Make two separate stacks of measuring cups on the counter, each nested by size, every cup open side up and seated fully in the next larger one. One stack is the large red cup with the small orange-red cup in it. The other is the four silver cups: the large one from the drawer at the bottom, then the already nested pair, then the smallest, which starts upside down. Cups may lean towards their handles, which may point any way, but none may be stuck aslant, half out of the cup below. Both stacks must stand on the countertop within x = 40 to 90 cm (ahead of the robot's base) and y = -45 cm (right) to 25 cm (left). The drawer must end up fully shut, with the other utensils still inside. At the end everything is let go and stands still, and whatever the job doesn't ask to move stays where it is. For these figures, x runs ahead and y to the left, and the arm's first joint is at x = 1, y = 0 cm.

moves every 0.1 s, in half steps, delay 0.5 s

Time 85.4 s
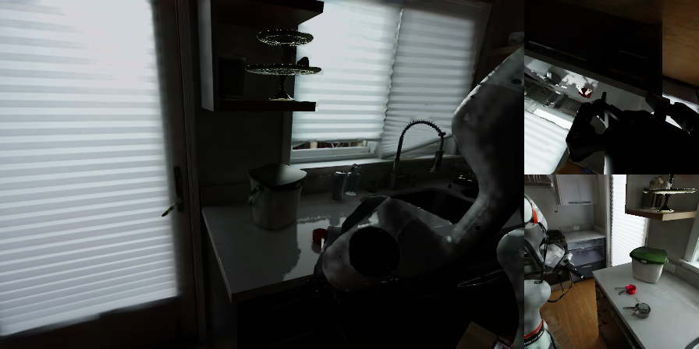C517 R537616384498573568415534460088e625487335

R497504504
R497504504
R497504504
R497502504
R497502504
R495500503
R496500501
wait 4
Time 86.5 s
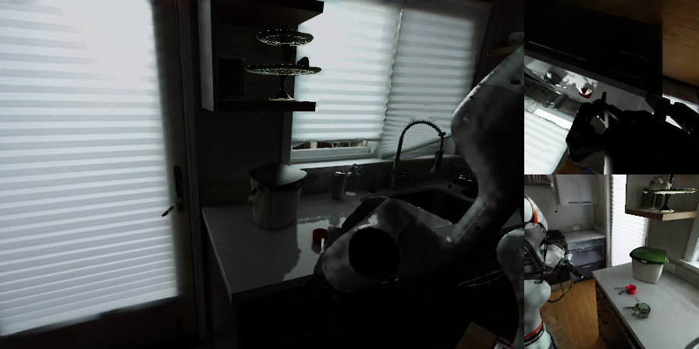C517 R537617384498573568415535461088e625487335

hold
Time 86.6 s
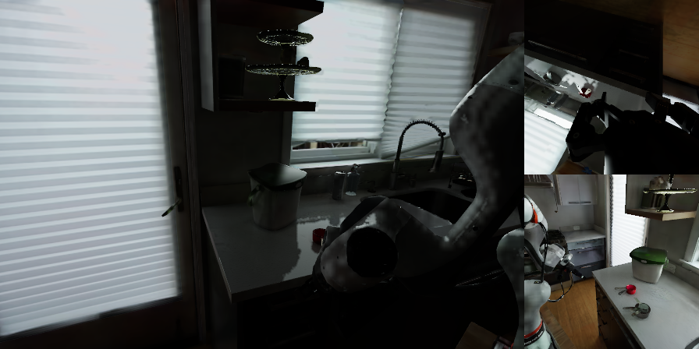C517 R537617385498573568415535461088e625487335

done
